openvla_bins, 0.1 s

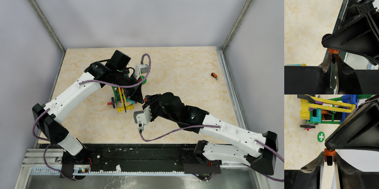R 22 23 788, -72 -20 66, -20 -86 -47, 17. L 0 24 775, 80 40 44, 27 41 -87, 7. Camera 946, -4 -49 -87

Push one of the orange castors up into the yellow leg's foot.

128 128 128 128 128 128 13 128 128 128 128 128 128 88
